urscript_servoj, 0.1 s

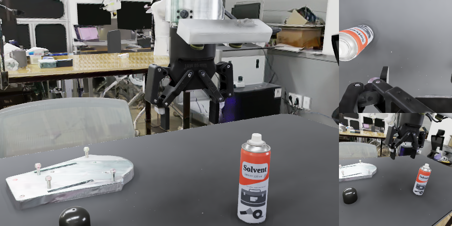R joints 10 -14 7 -156 4 143 12, 380 118 190, 0 1 -100, -3 100 1, 87. Camera -153 378 375, 89 -37 -26, -38 -92 0
servoj([0.1780, -0.2393, 0.1265, -2.7148, 0.0725, 2.4924, 0.2017])
rq_move(1)

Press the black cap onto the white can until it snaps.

servoj([0.2209, -0.0411, 0.2265, -2.5890, 0.0311, 2.5594, 0.4150])
rq_move(0)
